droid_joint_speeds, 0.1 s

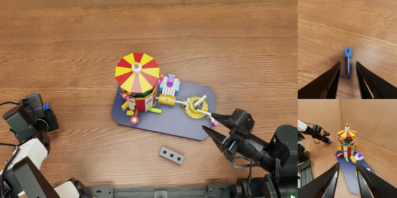R joints 2 22 31 -34 -45 -18, 183 -125 254, 61 73 -31, 76 -65 -1, 37. L joints 33 81 23 9 10 13, 279 398 36, 63 20 -75, 30 -96 -1, 36. Camera 30 36 886, 33 -1 -94, -2 -100 0

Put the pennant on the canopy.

[0.00, 0.00, 0.00, 0.00, 0.00, 0.00, 0.58, -0.04, 0.10, -0.01, 0.10, -0.04, -0.03, 0.60]
